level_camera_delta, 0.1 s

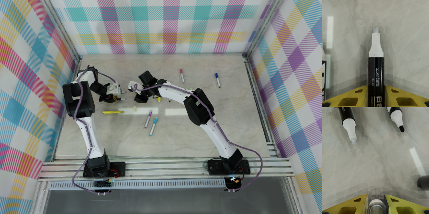R -144 956 590, -63 76 16, 25 1 97, 14. L -270 959 584, 52 85 1, 2 1 -100, 14. Camera 982, 0 88 48, 100 0 0

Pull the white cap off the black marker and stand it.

R504525493499501494522 L499522482488501499519
